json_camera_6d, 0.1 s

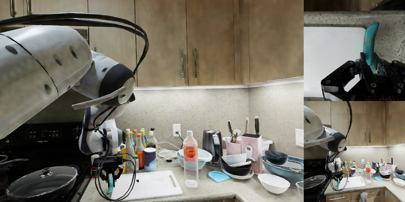R -210 437 768, 5 100 6, -99 6 -11, 21. Camera 493, -3 -100 -1
{"arm": {"position": [-0.210, 0.437, 0.768], "rotation": [0.117, 0.053, -0.992, -0.992, 0.061, -0.114], "gripper": 0.021}}

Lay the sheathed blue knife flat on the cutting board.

{"arm": {"position": [-0.185, 0.431, 0.800], "rotation": [0.142, 0.067, -0.988, -0.990, 0.027, -0.140], "gripper": 0.000}}
